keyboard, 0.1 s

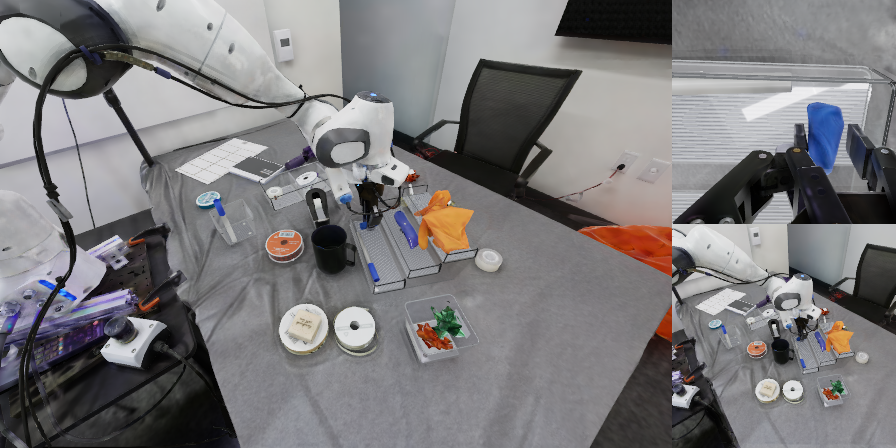R 65 511 560, 0 100 4, -20 -4 98, 35. Camera 536, -4 67 74, 100 6 0

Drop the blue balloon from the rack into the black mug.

> x3
